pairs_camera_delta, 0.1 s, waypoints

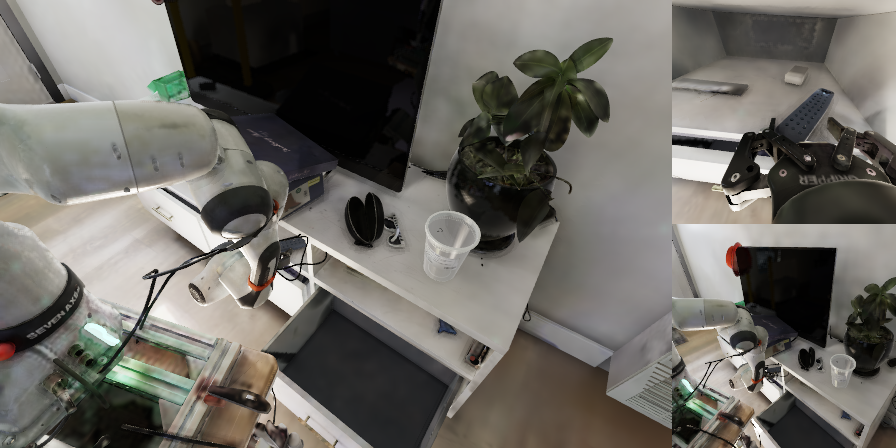R -184 72 1152, 49 -32 81, 86 33 -39, 87. Camera 1203, 0 -69 -72

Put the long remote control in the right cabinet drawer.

position x=+20 y=+25 z=-16 rotation rx=+0.7 ry=+1.5 rz=+4.5
